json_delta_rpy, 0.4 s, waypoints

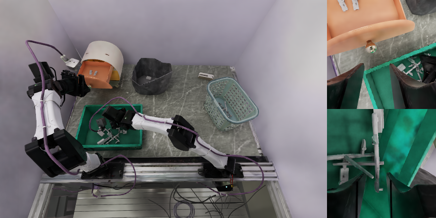R 312 241 50, 55 41 -73, 68 29 67, 37. L 355 396 243, 76 -28 -58, -34 -94 1, 45. Camera -125 37 852, 51 -4 -86, -1 -100 4

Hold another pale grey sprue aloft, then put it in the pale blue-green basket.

{"right": {"position": {"x": -0.3, "y": 0.6, "z": 4.9}, "rotation": {"roll": 0.5, "pitch": 0.0, "yaw": 0.3}}, "left": {"rotation": {"roll": 0.1, "pitch": 0.0, "yaw": 0.0}}}
